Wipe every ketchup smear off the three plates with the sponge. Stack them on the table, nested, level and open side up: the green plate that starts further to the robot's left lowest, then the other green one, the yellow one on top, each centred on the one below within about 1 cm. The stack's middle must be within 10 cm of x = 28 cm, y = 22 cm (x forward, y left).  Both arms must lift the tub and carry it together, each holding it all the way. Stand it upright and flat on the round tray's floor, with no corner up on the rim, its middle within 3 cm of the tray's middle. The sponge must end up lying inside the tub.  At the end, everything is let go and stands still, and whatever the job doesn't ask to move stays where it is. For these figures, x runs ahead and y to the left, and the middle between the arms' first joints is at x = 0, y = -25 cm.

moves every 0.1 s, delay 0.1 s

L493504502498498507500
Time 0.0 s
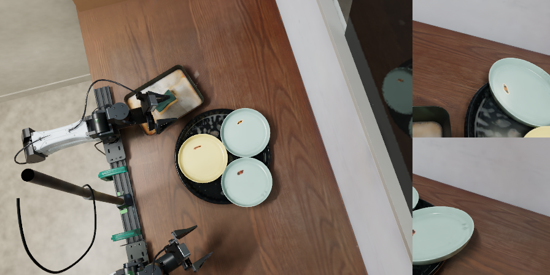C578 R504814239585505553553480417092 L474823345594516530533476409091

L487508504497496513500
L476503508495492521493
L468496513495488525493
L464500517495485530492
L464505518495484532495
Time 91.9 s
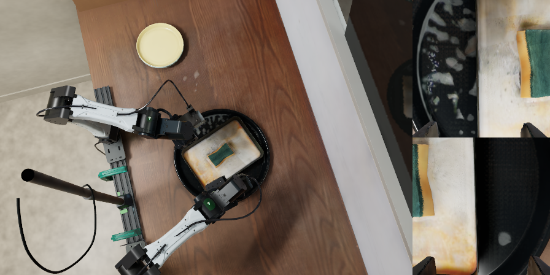C578 R521832281521592533553518417050 L490831324550586514554482418049

hold
hold
hold
hold
hold
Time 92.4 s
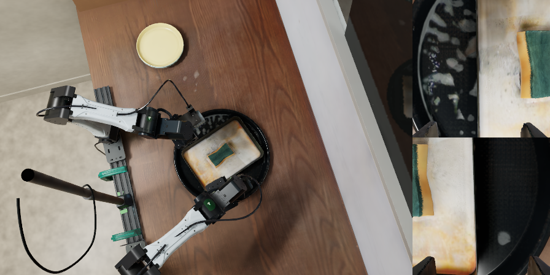C578 R522832280521592533553518417050 L490830324550586514554482418049

hold
hold
hold
hold
hold
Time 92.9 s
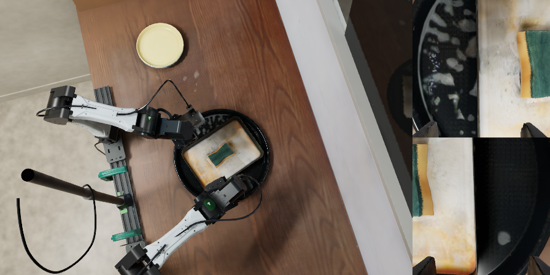C578 R522832280521592533553518417050 L490830324550586514554482418049

hold
hold
hold
hold
hold
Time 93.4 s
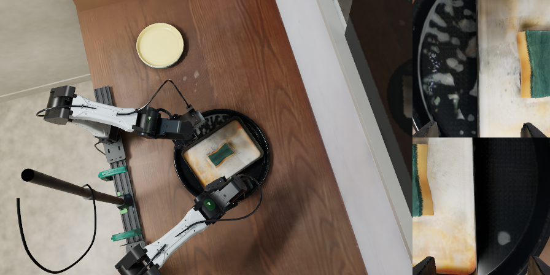C578 R522832280521592533553518417050 L490830324550586514554482418049

done
